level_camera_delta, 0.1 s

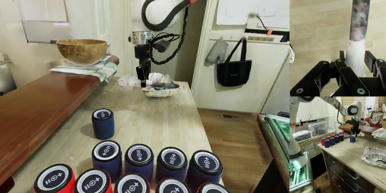R 11 265 653, 9 100 -3, -28 -1 -96, 37. Camera 440, 2 45 89, 100 -4 0

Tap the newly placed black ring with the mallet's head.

R521503533503499507463
